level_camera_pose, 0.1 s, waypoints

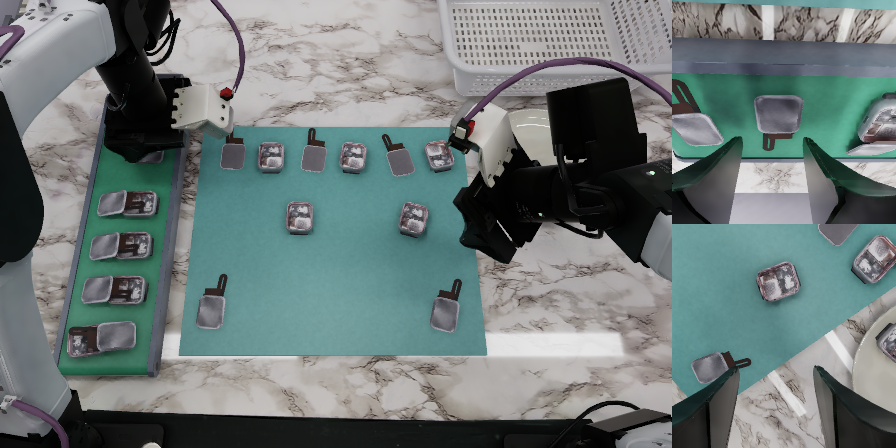R 179 592 266, -52 78 35, 57 1 82, 59. L -271 651 409, 2 100 -1, 4 -1 -100, 49. Camera 704, 1 92 40, 100 -1 0
R545648317448578535557501582059 L432663352502600499504499400049

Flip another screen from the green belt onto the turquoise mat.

R545648317448578535557501582060 L433663352500600499504499400048
